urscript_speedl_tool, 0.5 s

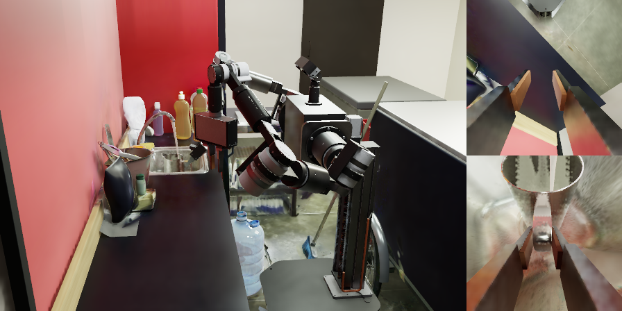R -217 790 2056, -64 74 22, 32 0 95, 19. L -53 523 1332, 1 100 0, 74 -1 -67, 28. Camera 774, 0 34 94, 100 0 0

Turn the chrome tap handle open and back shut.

speedl(in_tool([0.016, -0.001, -0.021, -0.01, 0.00, 0.01]), a=5) # right
rq_move(136) # right
speedl(in_tool([0.000, 0.000, 0.000, 0.00, 0.00, 0.00]), a=5) # left
rq_move(158) # left
